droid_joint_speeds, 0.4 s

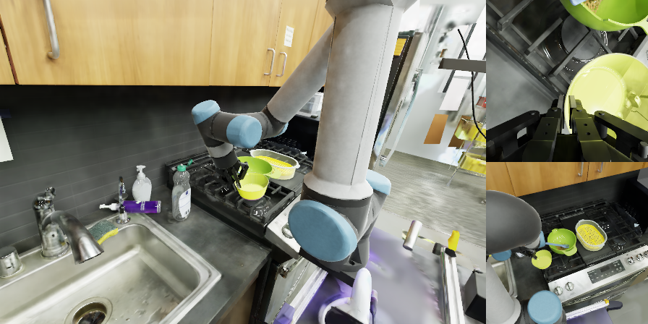R joints -185 -83 138 -139 -116 39, 352 -5 330, -13 -43 -89, -65 -64 41, 5. Camera -53 525 708, 54 -74 -40, -77 -63 12

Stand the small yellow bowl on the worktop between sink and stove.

[0.20, 0.55, 0.10, -0.76, 0.28, 0.07, 1.00]
